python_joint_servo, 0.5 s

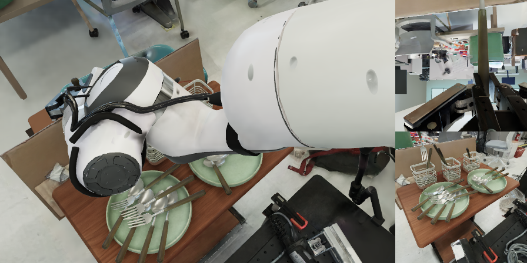R joints 4 17 11 -111 -111 152 123, 738 156 304, 87 -19 -45, 21 98 0, 14. Camera 236 252 822, 42 -35 -84, -64 -77 0
arm.servo_j([0.073, 0.301, 0.199, -1.941, -1.945, 2.651, 2.141])
arm.gripper.move(0.014)

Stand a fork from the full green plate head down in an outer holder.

arm.servo_j([0.077, 0.405, 0.201, -1.915, -2.025, 2.629, 2.230])
arm.gripper.move(0.000)
